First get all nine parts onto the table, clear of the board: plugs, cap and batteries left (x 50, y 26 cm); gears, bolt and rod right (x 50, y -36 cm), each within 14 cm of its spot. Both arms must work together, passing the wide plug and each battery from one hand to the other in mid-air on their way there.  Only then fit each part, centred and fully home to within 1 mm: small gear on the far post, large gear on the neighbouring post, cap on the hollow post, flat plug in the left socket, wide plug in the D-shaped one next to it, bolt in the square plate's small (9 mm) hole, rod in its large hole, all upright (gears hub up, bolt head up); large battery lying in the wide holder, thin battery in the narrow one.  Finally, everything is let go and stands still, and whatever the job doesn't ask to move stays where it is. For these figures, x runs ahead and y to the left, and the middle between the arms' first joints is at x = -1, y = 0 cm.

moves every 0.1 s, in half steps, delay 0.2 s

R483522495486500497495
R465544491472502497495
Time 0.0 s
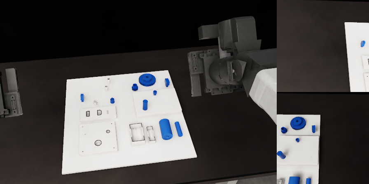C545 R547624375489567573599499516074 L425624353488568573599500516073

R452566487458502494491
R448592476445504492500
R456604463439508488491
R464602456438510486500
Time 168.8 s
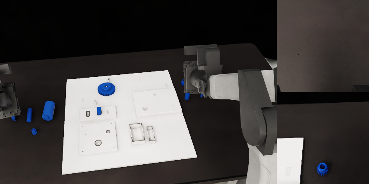C545 R547664419491556583599501511028 L403671392478569569596501528026

L502500500500500500486
L502502500500500500493
L500502500500500500493
L500502500500500500493
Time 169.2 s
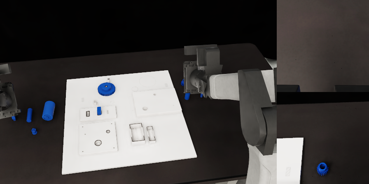C545 R547664419491556583599501511028 L403671392478569569596501528007

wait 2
L500494500
L500488500
L502472500
L502458498
L503424493496500497493
L507394487494502497493
L539392477493504493493
L574400465492506490493
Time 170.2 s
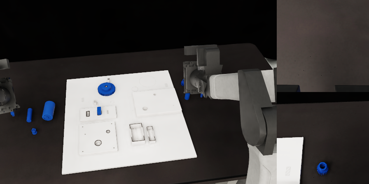C545 R547664419491556582599501511028 L402667395478568570596501529007

L609436453488508486493
L637470453485510483493
L644492450483510483493
L637504445483506484493
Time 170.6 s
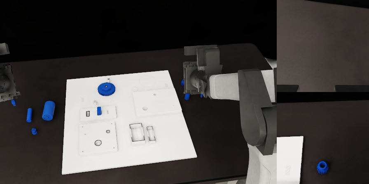C545 R547664419491556582599501511028 L410655394482569570596498527007

L626506436483504484493
L621508433483502484493
L620506435482502486493
L620506437484502487493
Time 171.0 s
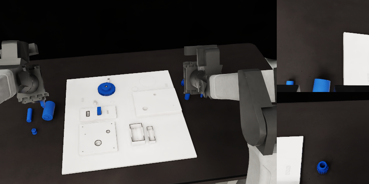C545 R547664419491556582599501511028 L432656392493574567598491520007

L607504441484502487493
L595504441486500489493
L567500448487498491493
L550500450489498494493
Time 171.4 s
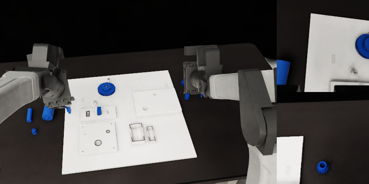C545 R547664419491556582599501511028 L452658388502577563597485517007

L529500455488498498493
L516500458490498500493
L507498461491498502493
L503498464491498502493
